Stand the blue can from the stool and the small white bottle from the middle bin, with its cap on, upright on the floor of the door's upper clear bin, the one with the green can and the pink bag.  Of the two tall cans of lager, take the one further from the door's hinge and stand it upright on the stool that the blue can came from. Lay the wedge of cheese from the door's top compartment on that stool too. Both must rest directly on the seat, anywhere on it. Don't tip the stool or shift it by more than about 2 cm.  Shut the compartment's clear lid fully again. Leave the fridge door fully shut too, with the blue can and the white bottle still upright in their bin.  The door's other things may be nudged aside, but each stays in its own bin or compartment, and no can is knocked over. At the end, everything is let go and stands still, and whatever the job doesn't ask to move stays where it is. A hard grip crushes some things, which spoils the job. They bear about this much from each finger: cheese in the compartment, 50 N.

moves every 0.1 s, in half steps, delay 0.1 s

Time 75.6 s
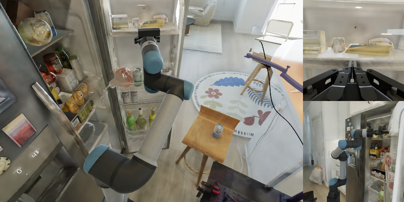C543 R494583463486500599599500514001

R498446484
R501436476504500501499
R503418476512500502499
R502412484518500502499
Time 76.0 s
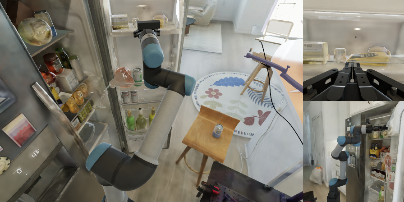C543 R494575460486500599599500514001

R499410506530500504499
R497416520540500506499
R495432534544500506499
R493444535540498506499
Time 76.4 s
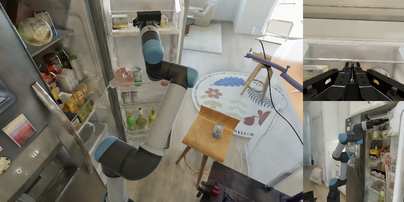C543 R494558461486479597599500514001

R492462531526498504499
R493472523518498502499
R498492502502500500540
R502506488496500497540
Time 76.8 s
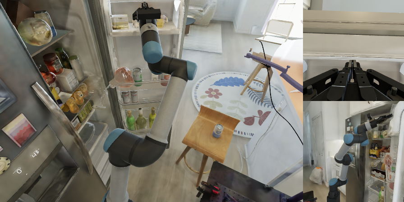C543 R494551466486464592599500515002

R509528465481502491540
R513538449474502486540
R520556460464504481540
R523566483463504479540
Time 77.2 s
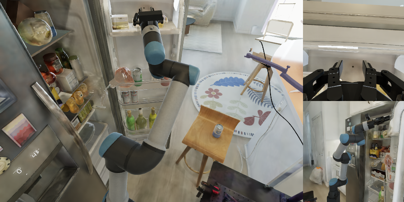C543 R496557461486476596599496514047

R522568517467502477532
R519562535473502478519
R511544536482500483507
R507530525488502488500
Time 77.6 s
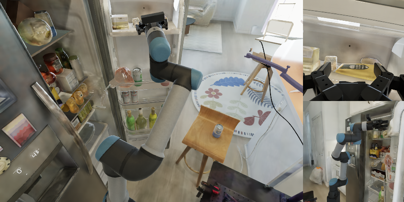C543 R500569465485497599598486514085

R501512510495500495500
R499504504
hold
hold
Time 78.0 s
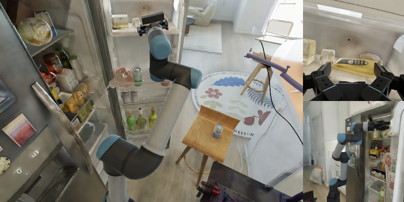C543 R501572467486502599597483514085

hold
R496500514
R492502525500496500500
R487504547500494500500
R486504559500492500500
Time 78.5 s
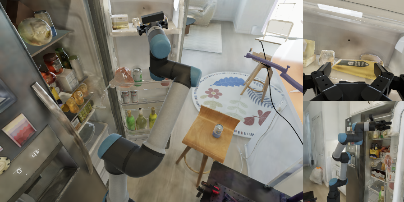C543 R500571469485502599597483515085

R486504559
R489504547
R491502537
R491502537
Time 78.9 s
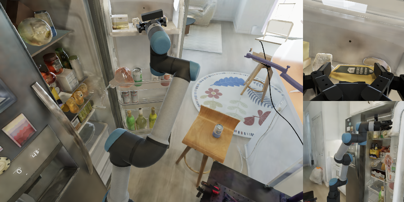C543 R498572479482502598597483518085

R491502533
R494502529
R496502518
R497502508
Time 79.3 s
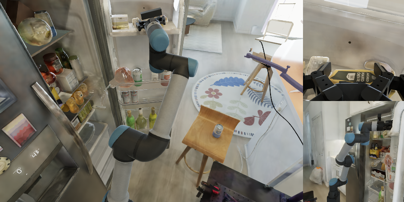C543 R497572484482502598597483518085

R502502500500504500500
R506498497500510500500
R511498495500518500500
R511498493500522500500
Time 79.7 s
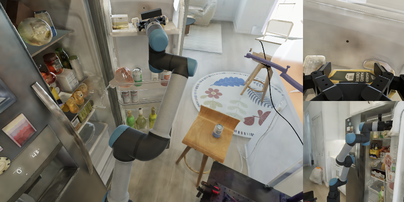C543 R499573485486502599597483514085

R513498494500522500500
R515498494500522500500
R513498494500520500500
R509498493500518500500
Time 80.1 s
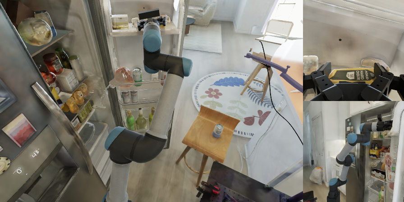C543 R502573485500502600599483501085

R503498494500510500500
R499498496
R497496495
R497496495
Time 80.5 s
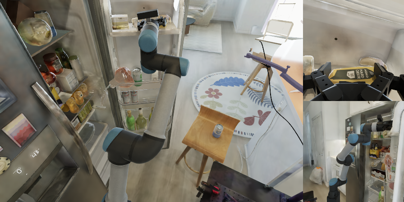C543 R503573484506502600598483495085

R497496495
R498498498
R498498498
R498498498
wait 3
R500498498500506500500
R502498498500512500500
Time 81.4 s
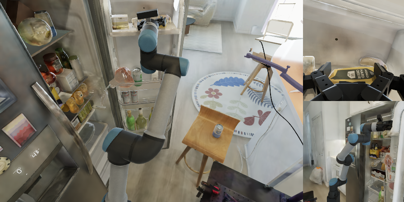C543 R503573484506502600598483494085

R504498499500524500500
R504498499500530500500
R508502497500536500500
R513506496500536500500
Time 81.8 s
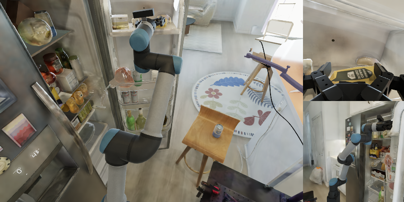C543 R503572483521502598596483480085

R518508490500534500500
R518508486500532502500
R519510482499526504500
R517512482501520508500
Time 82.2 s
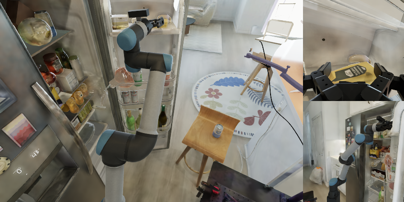C543 R505571480539501592591483462085

R517514482503514508500
R515510480505512509500
R513508480505510507500
R511506481503510506500
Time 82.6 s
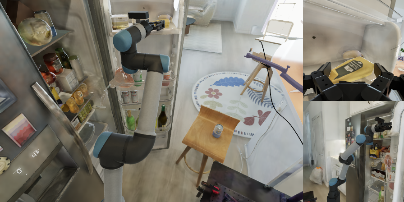C543 R509573476549502587587489451085

R506504489501506504500
R503502496
hold
hold
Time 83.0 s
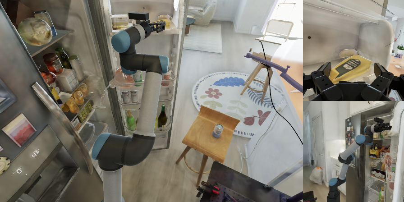C543 R509573474552502585585491448085

R503504506499500504500
R506508513501502506500
R511512524503502510500
R516516530502504512500
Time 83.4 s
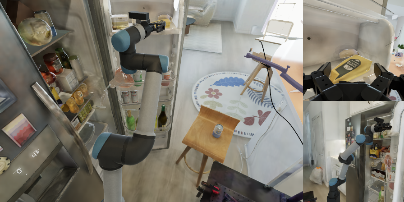C543 R510573474552502585585494448085

R516514530500502512500
R516512529499502508500
R518510513499502504460
R520510501500502502460
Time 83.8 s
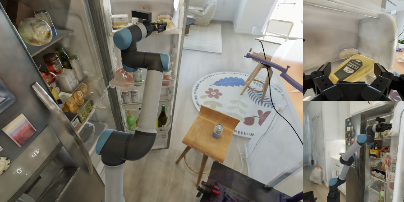C543 R512574478553505585585500447084

R522510489500500502460
R522504487498500500460
R522502485500500500460
R523500483500502500460
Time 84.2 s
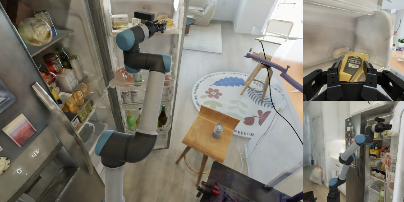C543 R514575477553505585585500447044

R516502490500500500463
R509502495498500500464
R504502501500500500464
R504502501
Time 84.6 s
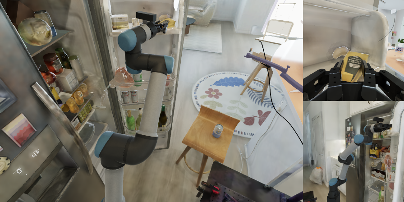C543 R516575475553505585585500447036

R504502501
R504502501
R504502501
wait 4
R497494495
R493486491
R489480480
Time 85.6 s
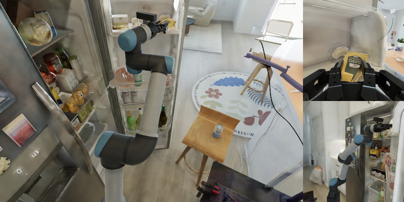C543 R517575474553505585585500447036

R487480474
R483486451
R477488432
R480492414500502500490
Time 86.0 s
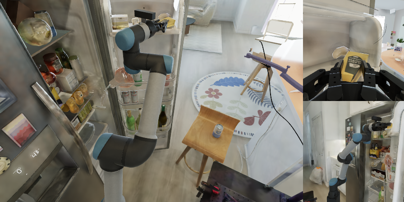C543 R515573469553506584585500447036

R482492409
R498500401498506502490
R508506396498510502490
R525528411498512502490
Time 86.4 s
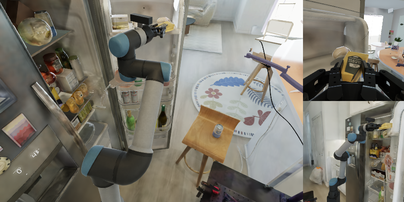C543 R513573453555507583583500444036

R533548426498512502490
R545590454497512504490
R553618471497512504490
R559648494499510504490
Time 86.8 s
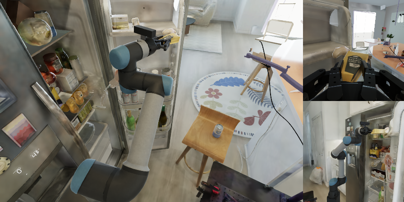C543 R520585441561510578579500438036

R560656502500510502490
R559662508500510502490
R559662508498510502490
R561662509497508504490
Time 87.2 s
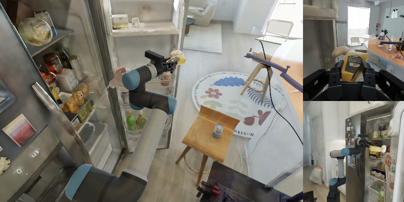C543 R531614442566512574575500433036

R561660509497508504490
R561664511497510504490
R561666513497510504490
R563668515497510504490
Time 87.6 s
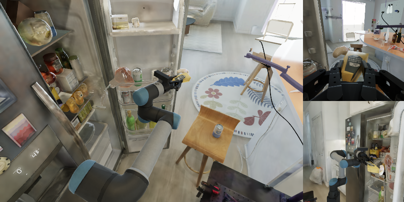C543 R541640443569515570571500430036

R563668513497508504490
R563668515497510504490
R563670515497510504490
R563670515497510504490
